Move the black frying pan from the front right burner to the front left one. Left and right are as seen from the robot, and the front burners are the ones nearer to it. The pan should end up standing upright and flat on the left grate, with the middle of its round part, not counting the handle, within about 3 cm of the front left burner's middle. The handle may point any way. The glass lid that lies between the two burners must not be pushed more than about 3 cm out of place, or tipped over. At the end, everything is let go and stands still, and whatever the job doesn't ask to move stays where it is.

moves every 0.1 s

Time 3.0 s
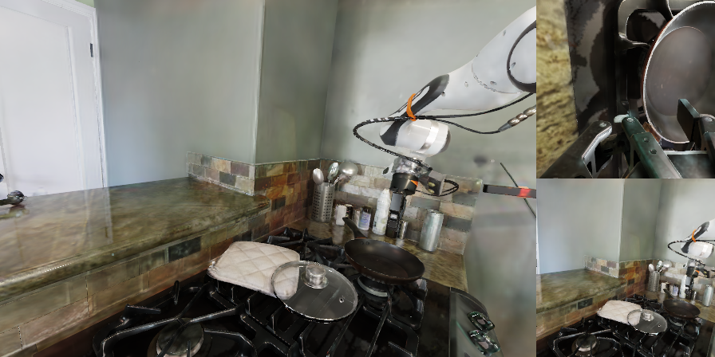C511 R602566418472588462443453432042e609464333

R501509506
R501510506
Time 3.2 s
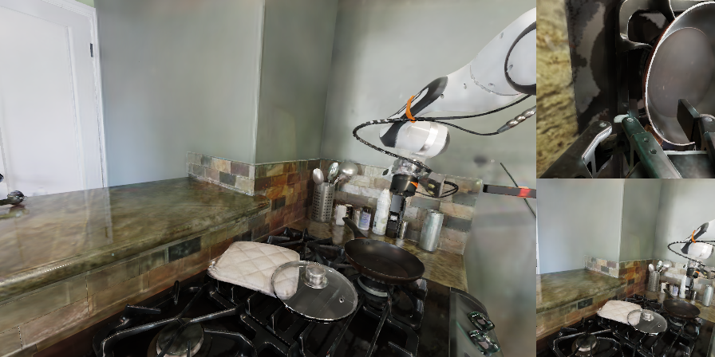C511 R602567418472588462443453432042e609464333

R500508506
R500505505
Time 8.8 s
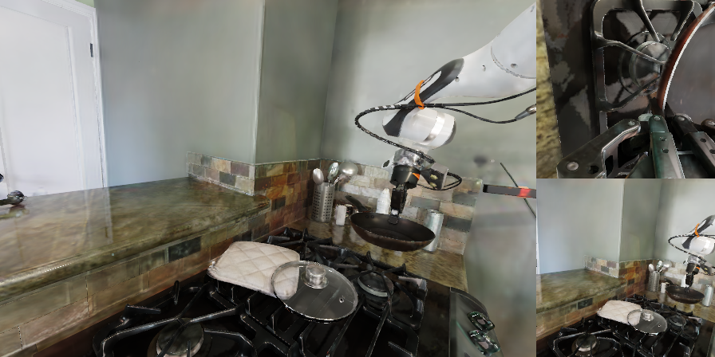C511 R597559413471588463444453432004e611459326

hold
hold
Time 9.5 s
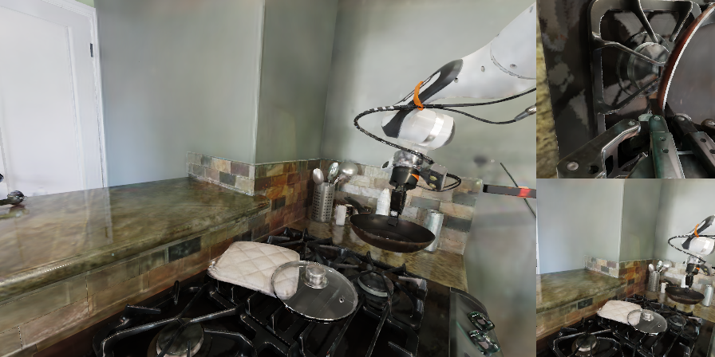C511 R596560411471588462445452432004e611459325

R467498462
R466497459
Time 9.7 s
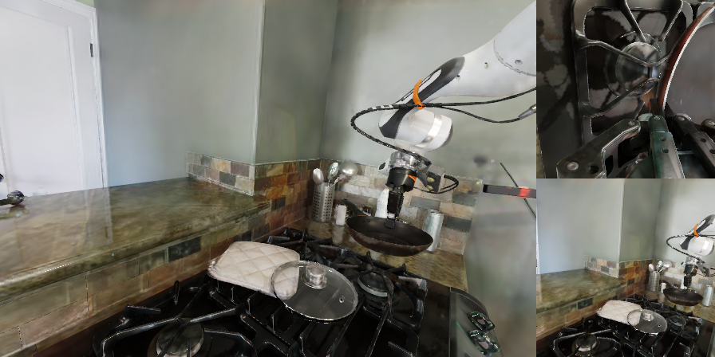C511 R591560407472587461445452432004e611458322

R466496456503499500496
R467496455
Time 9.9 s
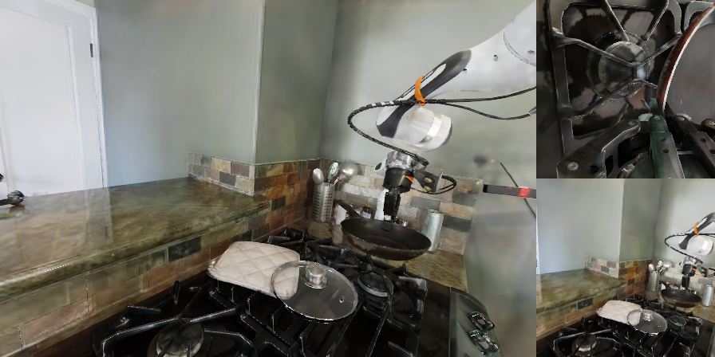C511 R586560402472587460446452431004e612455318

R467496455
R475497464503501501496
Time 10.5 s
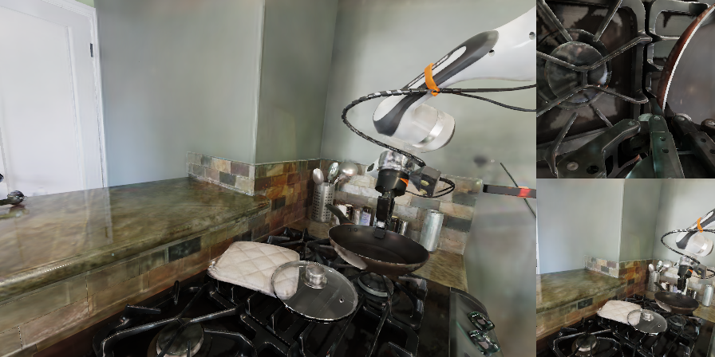C511 R574560386473587459448451430004e616451307

R475497466503501500496
R474497465503501501496
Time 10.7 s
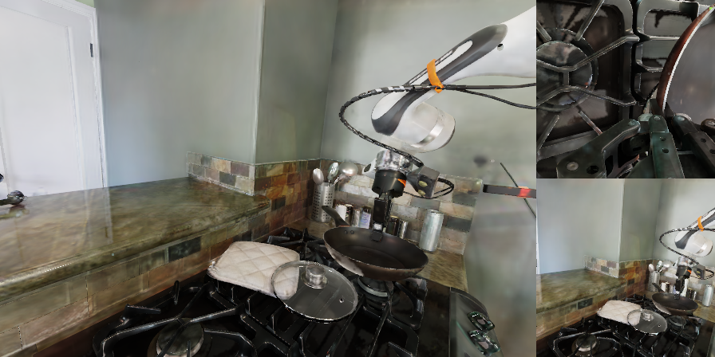C511 R570560382473587459448451430004e617451305

R472497461503500501496
R477498468504501501496
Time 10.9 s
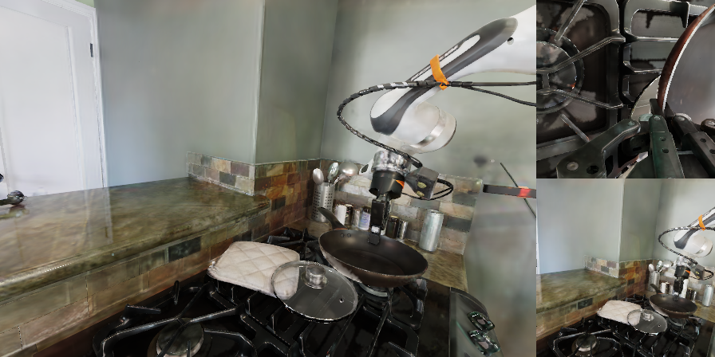C511 R567560377474587459448451430004e618450302

R475497467504501501496
R473497466503501501496
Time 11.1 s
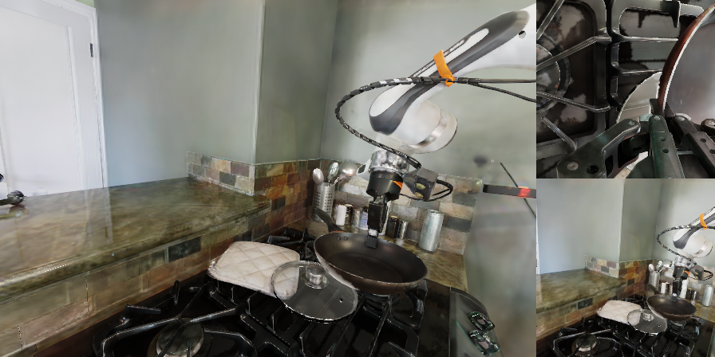C511 R563560373474588459449452429004e619449299

R470497462503501501496
R475497469503501502496
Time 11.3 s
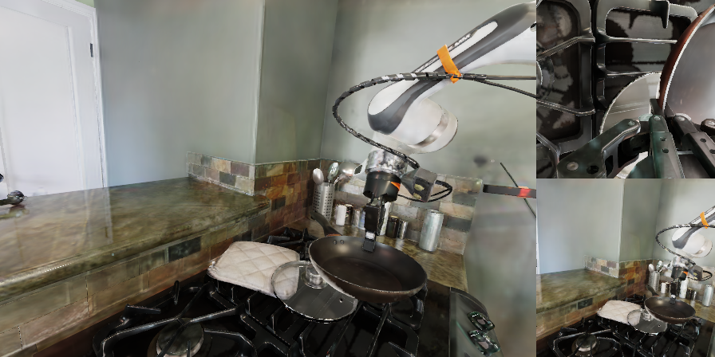C511 R559560368476588459449452428004e620449297

R473497468503502502496
R471497467503502503496
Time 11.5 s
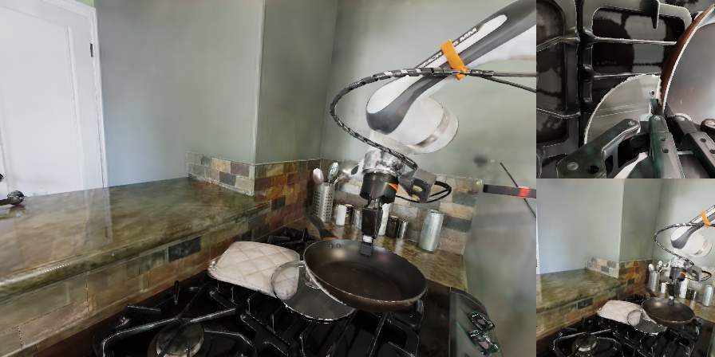C511 R556560364477588459449453428004e621449295

R467496463502502503496
R472496469502502503496
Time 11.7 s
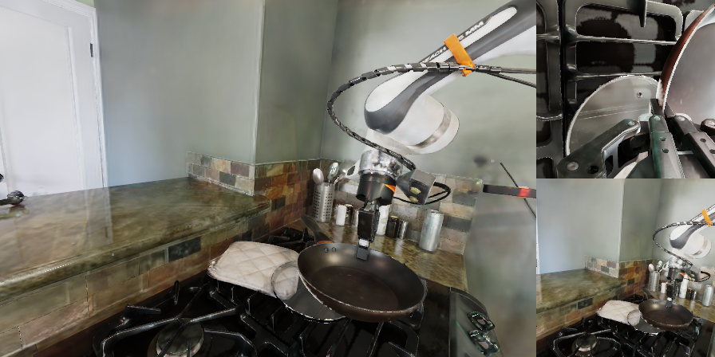C511 R552560359477588459450453427004e622449293

R471496468502502503496
R470496467502503504496
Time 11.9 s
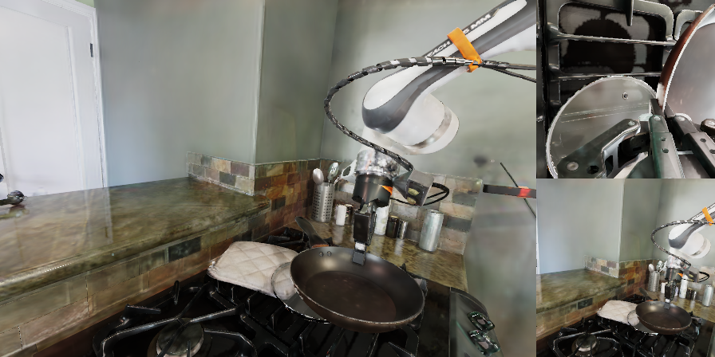C511 R549560354478588459450454427004e623449291

R466496463502503504496
R473496471502503504496
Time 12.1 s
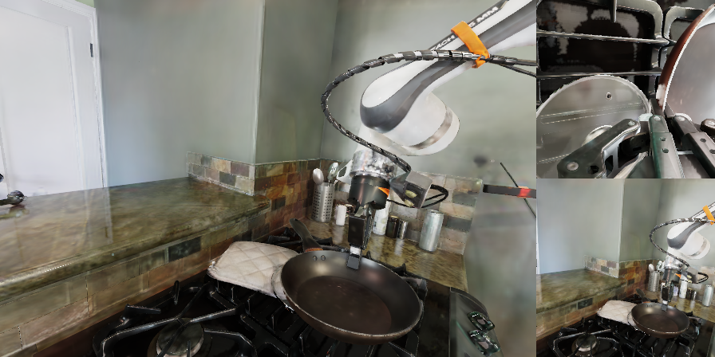C511 R544560349477588459451454426004e623449290

R473497469502502504496
R472498468502503504496
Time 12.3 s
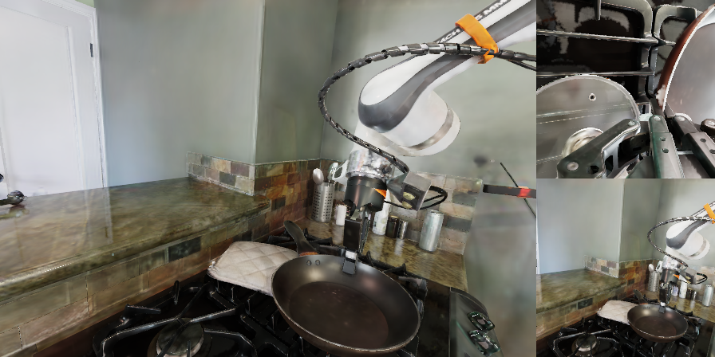C511 R541560345478589459451454426004e624448288

R471498468501503504496
R469503465501503503496
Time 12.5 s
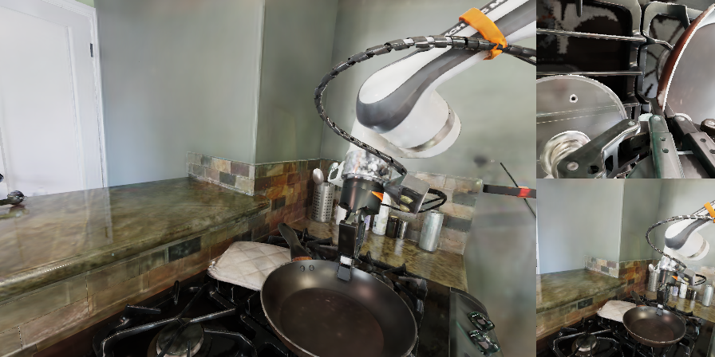C511 R537560341477588459452453426004e624448288

R468508464501503503496
R473508471502504503496
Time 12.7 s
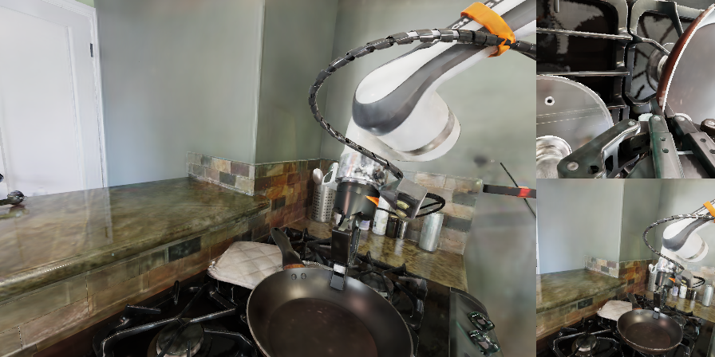C511 R533561335477588459452453426004e623448287

R476516473501504503496
R477523476501504503496
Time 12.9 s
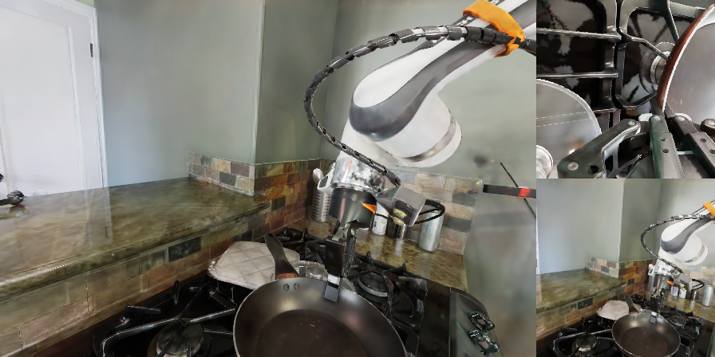C511 R530563331477589460452454426004e623448287

R480530481501504503496
R483533485501503502496
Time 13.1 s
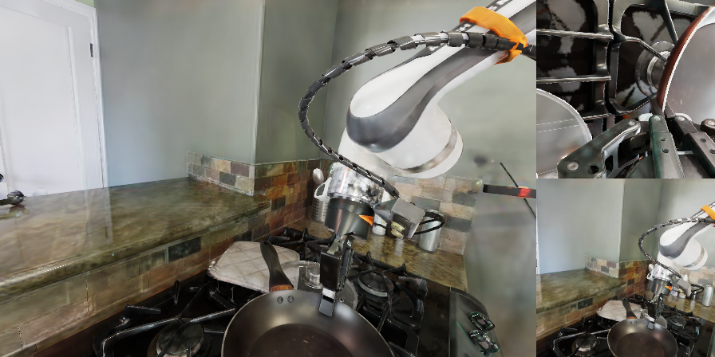C511 R528566329476588460451453426004e622448287

R487527491501503502496
R490524496501502502496
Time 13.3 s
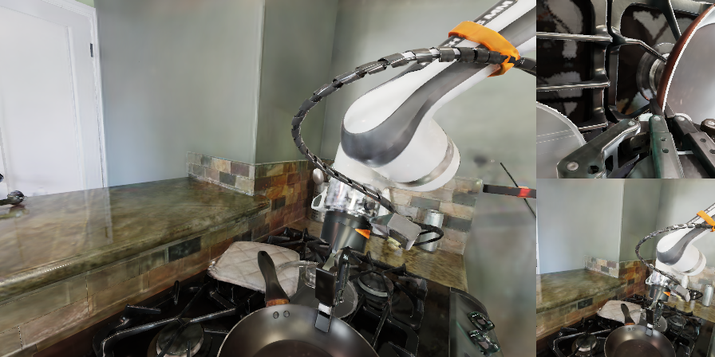C511 R526572326477589460450454427004e619449289

R491520498501502503496
R492518499501501504496
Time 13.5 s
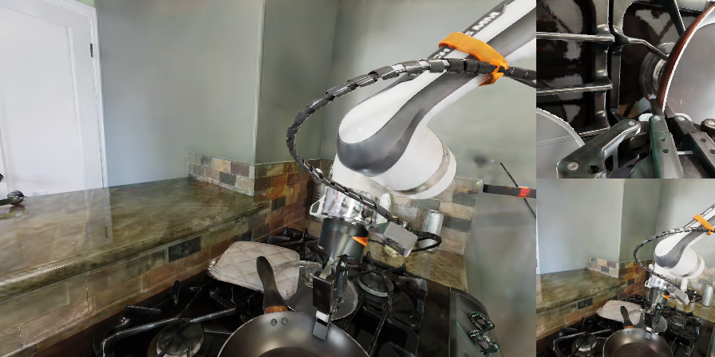C511 R526575326477589460449454427004e617449290

R493516499501501504496
R494514499501501503496
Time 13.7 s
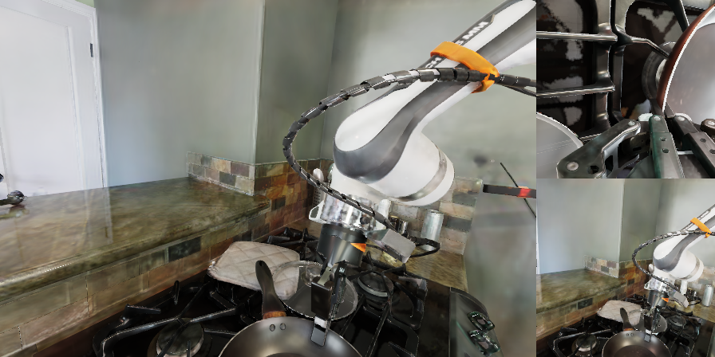C511 R525577326476589460449454427004e615449291

R495512500501501503496
R495511500501500503496
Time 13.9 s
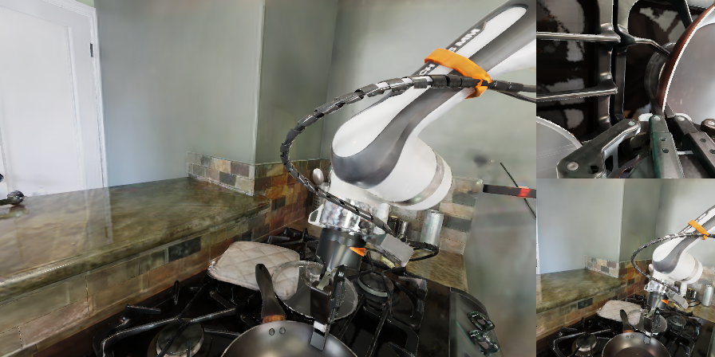C511 R525579326477588460449453427004e614449292

R495511500502500503496
R495511500502500503496
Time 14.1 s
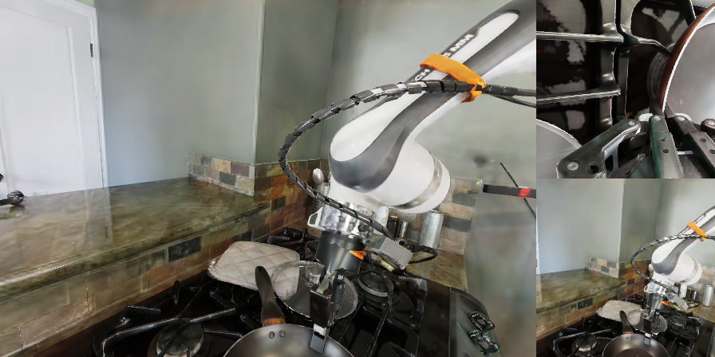C511 R525580326477589460450454427004e613449293

R494509500502501503496
R495506499501501504526
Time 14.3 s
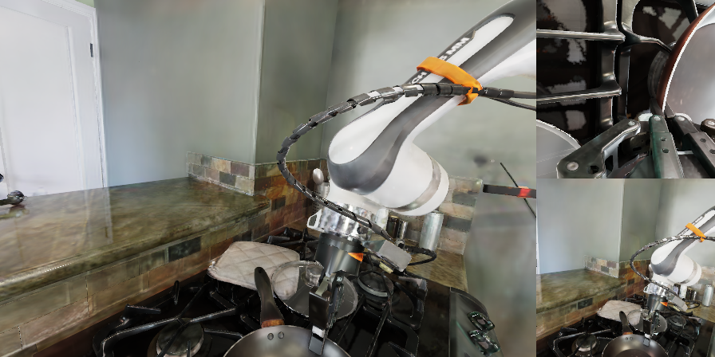C511 R525581326476588460450453427005e613449293

R496505500502501503526
R497505500502501503524
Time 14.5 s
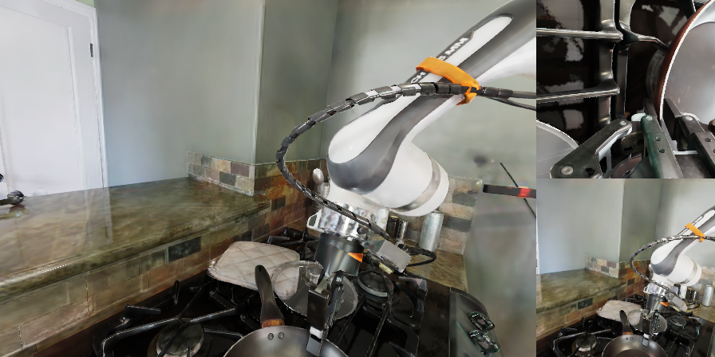C511 R525581326475588459450453428020e612449293

R498505500502500502515
R498506500502500502506
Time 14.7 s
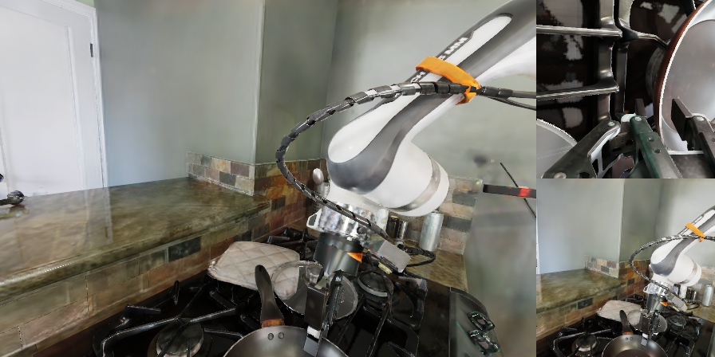C511 R524581326475588460450453427030e612449293

R500506500
R501506499
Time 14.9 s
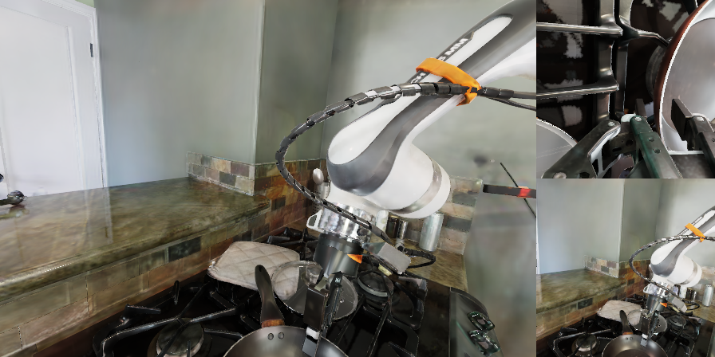C511 R524581326474588461451453427030e612449293

R502504499
R501502500
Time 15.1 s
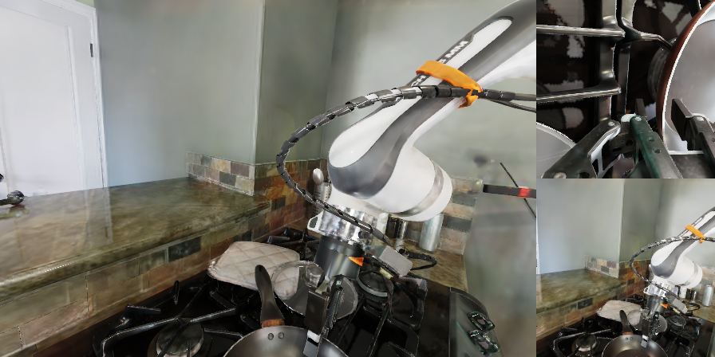C511 R524582326474588461451453427030e612449293

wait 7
R503489505
R506479509
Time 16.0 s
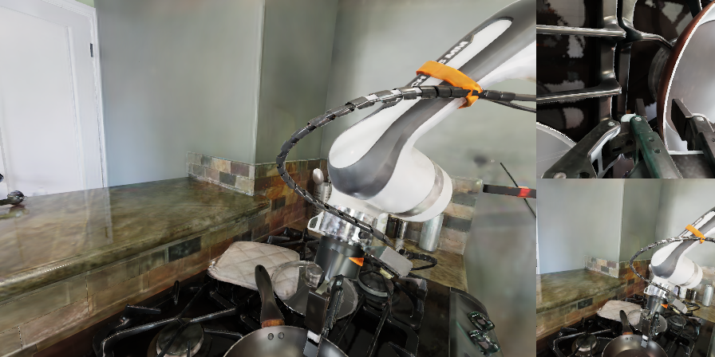C511 R524582326474588461451453427030e613449293

R510462514500500500521
R515447517499500499521
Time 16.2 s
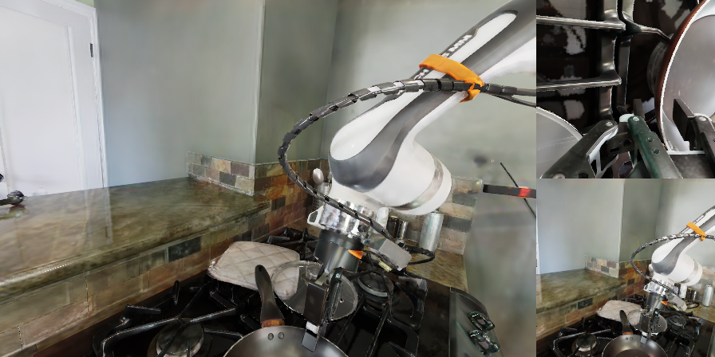C511 R524578328473588461452453426038e614449292

R516436515499501499540
R516431511499501498540
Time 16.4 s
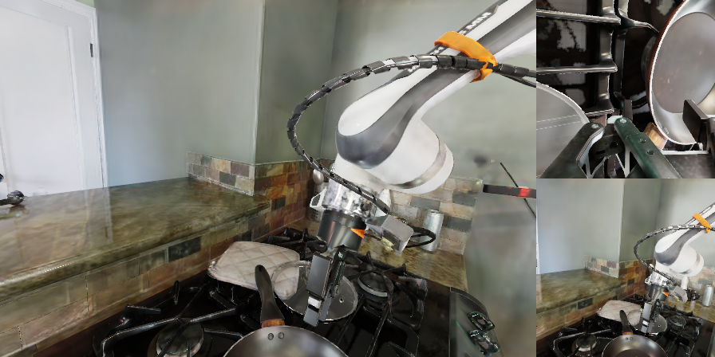C511 R525570331472588461452452426056e619449290

R514438505500501497537
R513447501500501497528
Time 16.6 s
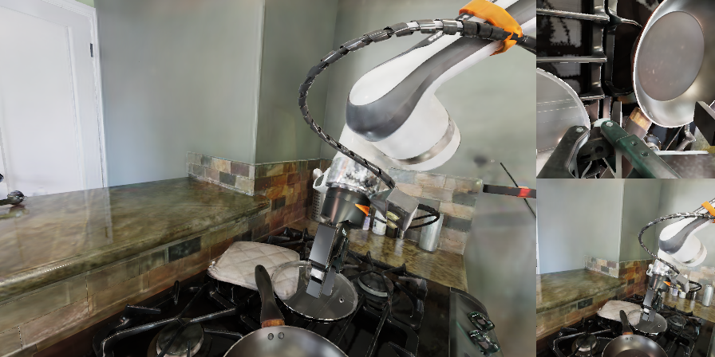C511 R525560332471588461453452426074e623448287

R513466499500501496519
R513482500499501496510
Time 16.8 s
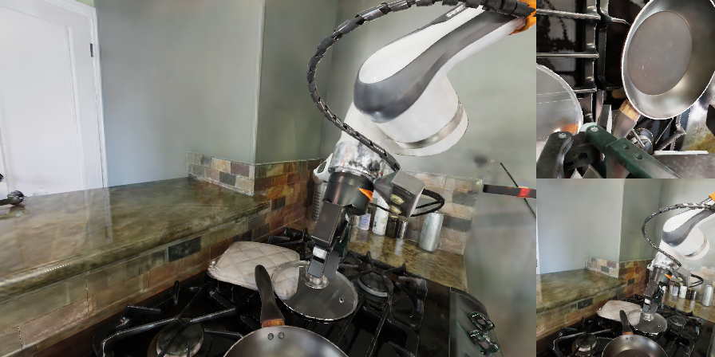C511 R525555331471588462453452426088e626449284

R513492501499501495500
R512497501499501495500
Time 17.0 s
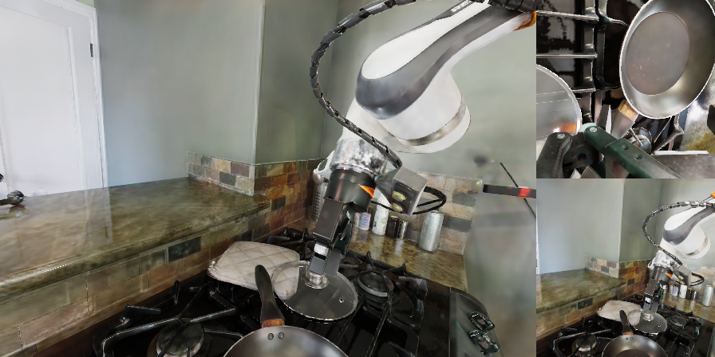C511 R525555331471588462453452426088e627449284

R512497502499501495500
R511497502499501496500
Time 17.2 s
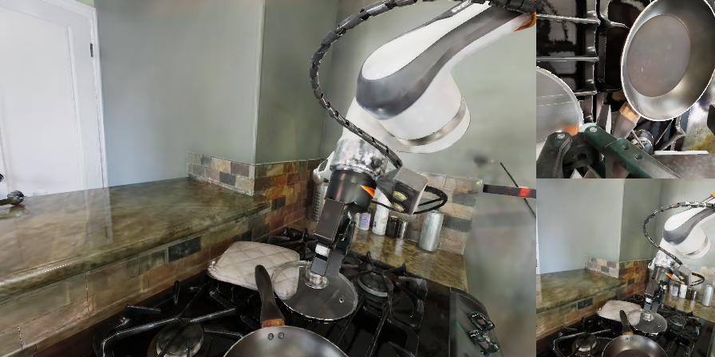C511 R526555331472588461452452426088e627449284

R509497502499501497500
R506496501
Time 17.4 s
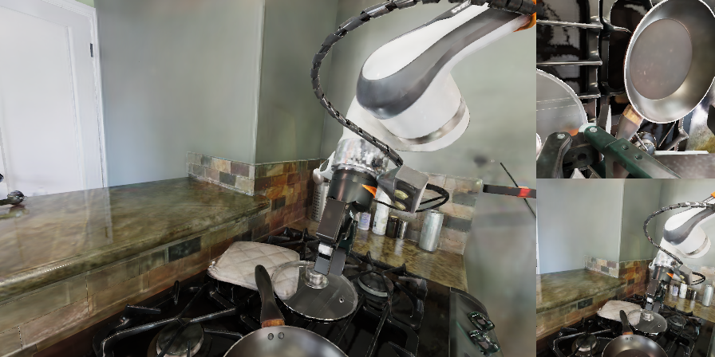C511 R528555332473588461451453427088e627449284

R503497500
R501498499
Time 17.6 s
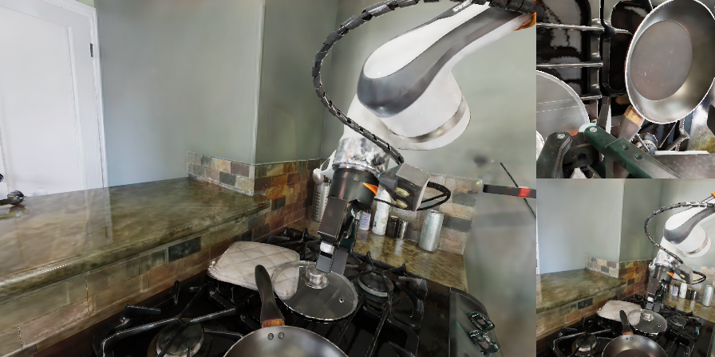C511 R528554332474588461450453427088e627449284

hold
hold
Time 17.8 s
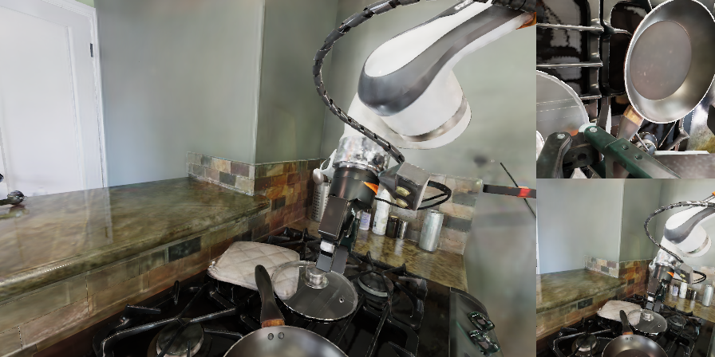C511 R528554332474588461450453427088e627449284

hold
hold
